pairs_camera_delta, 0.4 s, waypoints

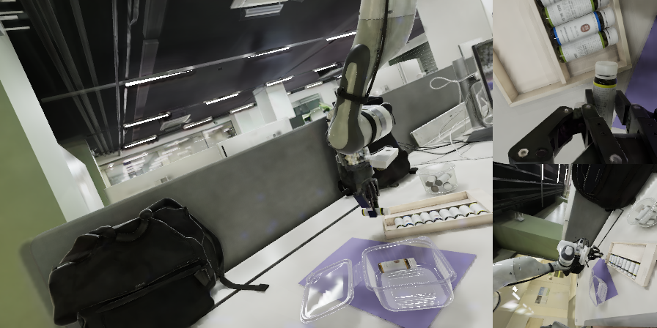R 402 148 800, 37 93 7, -67 32 -67, 23. Camera 411, -37 -92 -6

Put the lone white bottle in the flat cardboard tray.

position x=+156 y=-63 z=-4 rotation rx=-8.3 ry=-19.0 rz=-1.6 grip=-23
